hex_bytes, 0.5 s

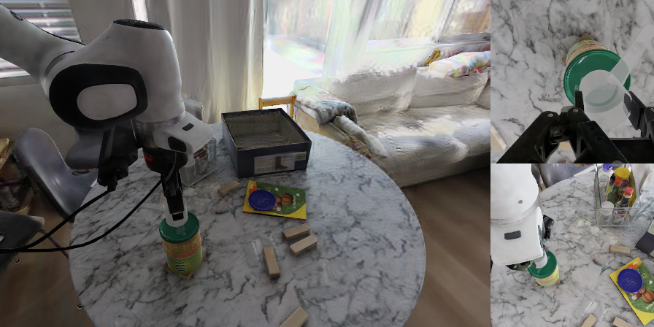R -139 400 408, 0 100 -1, -32 1 95, 47. Camera 592, 1 58 82, 100 -1 0

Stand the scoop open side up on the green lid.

8057F586B800800800C72
